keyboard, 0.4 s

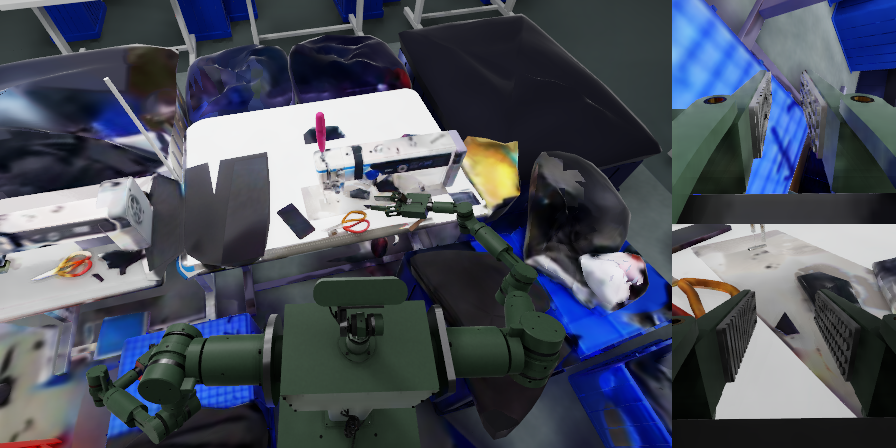R 155 1142 853, -86 37 36, 38 0 92, 40. L -618 1428 408, 35 58 74, 40 -80 44, 20. Camera 1182, 0 83 55, 100 1 0

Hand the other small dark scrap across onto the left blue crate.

R> a8 f4 w5 x14 L> z2
